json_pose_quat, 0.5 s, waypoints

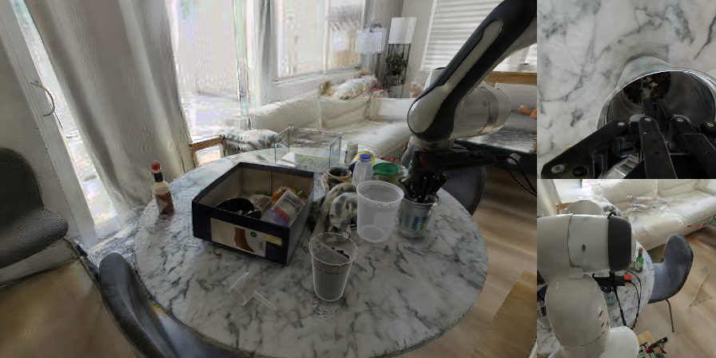R 386 -194 92, 0 0 -100, 44 90 0, 10. Camera 120 511 510, 71 -54 -46, -62 -78 -3
{"arm": {"position": [0.386, -0.194, 0.092], "rotation": [0.002, -0.227, -0.974, 0.002], "gripper": 0.010}}

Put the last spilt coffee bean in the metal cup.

{"arm": {"position": [0.385, -0.195, 0.094], "rotation": [0.002, -0.227, -0.974, 0.001], "gripper": 0.022}}
